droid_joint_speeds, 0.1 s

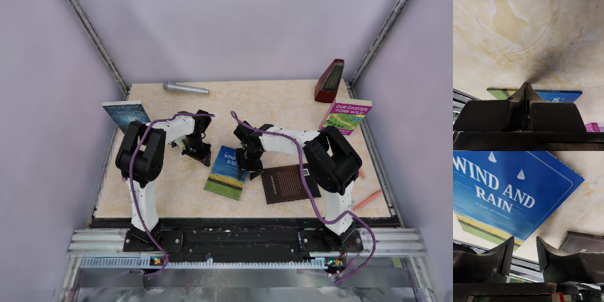R joints 41 116 76 -41 -10 37, 243 -25 18, -3 24 -97, 8 -97 -24, 44. L joints -23 118 78 -56 1 -88, 304 136 13, -10 2 -99, 90 -43 -10, 0. Camera -108 20 863, 48 3 -87, 0 -100 -4

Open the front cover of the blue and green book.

[0.07, 0.15, 0.31, -0.15, 0.01, 0.08, 0.50, 0.00, 0.00, 0.00, 0.00, 0.00, 0.00, 1.00]
